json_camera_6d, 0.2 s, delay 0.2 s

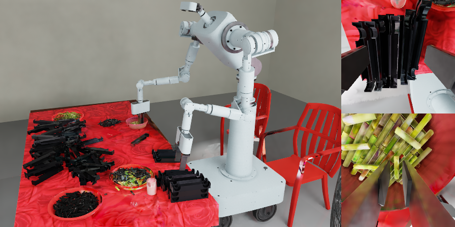R -232 75 2510, 0 94 34, 78 -21 58, 18. L 48 258 1640, -14 94 31, -22 -33 92, 88. Camera 964, 0 -94 -34
{"right": {"position": [-0.232, 0.075, 2.510], "rotation": [-0.620, -0.262, 0.739, 0.784, -0.211, 0.583], "gripper": 0.018}, "left": {"position": [0.048, 0.258, 1.640], "rotation": [-0.967, -0.058, -0.250, -0.217, -0.333, 0.918], "gripper": 0.088}}

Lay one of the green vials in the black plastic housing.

{"right": {"position": [-0.232, 0.077, 2.510], "rotation": [-0.620, -0.262, 0.739, 0.784, -0.211, 0.583], "gripper": 0.010}, "left": {"position": [0.048, 0.258, 1.640], "rotation": [-0.966, -0.058, -0.250, -0.217, -0.333, 0.917], "gripper": 0.087}}
